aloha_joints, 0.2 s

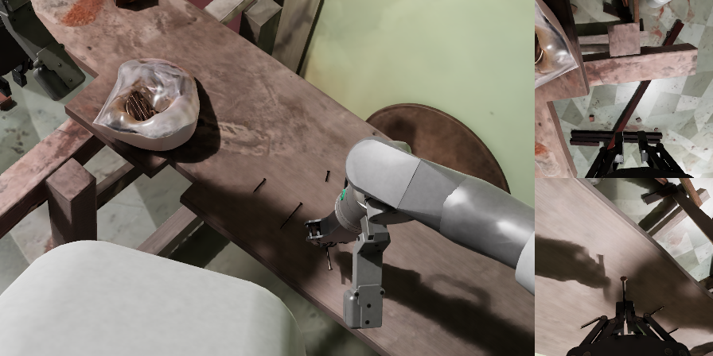R joints 107 35 -125 -98 -32 -39 40, 434 -140 28, 16 6 -99, -36 93 0, 3. L joints -121 46 135 -78 -25 -4 -75, 480 326 111, 0 -1 -100, -90 43 0, 18. Camera -5 -7 876, 52 -3 -86, 24 -96 17
[-2.103, 0.800, 2.352, -1.366, -0.431, -0.062, -1.304, 0.24, 1.864, 0.604, -2.184, -1.709, -0.565, -0.681, 0.705, 0.04]

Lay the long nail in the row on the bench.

[-2.103, 0.800, 2.352, -1.366, -0.431, -0.062, -1.304, 0.25, 1.851, 0.620, -2.153, -1.687, -0.880, -0.861, 0.442, 0.00]
